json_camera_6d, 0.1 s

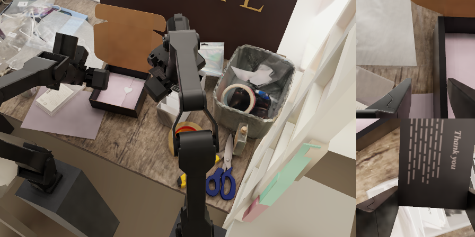R -18 -101 928, -15 29 95, 74 -60 30, 52. L -289 -134 1001, 16 -7 98, 97 20 -14, 30. Camera 882, 0 -51 -86
{"right": {"position": [-0.018, -0.101, 0.928], "rotation": [-0.658, -0.744, 0.118, 0.737, -0.604, 0.303], "gripper": 0.052}, "left": {"position": [-0.289, -0.134, 1.001], "rotation": [0.184, -0.978, -0.099, 0.970, 0.197, -0.143], "gripper": 0.030}}

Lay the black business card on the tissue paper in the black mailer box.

{"right": {"position": [-0.032, -0.102, 0.930], "rotation": [-0.633, -0.765, 0.119, 0.759, -0.583, 0.291], "gripper": 0.048}, "left": {"position": [-0.297, -0.143, 1.000], "rotation": [0.166, -0.979, -0.119, 0.971, 0.183, -0.155], "gripper": 0.030}}
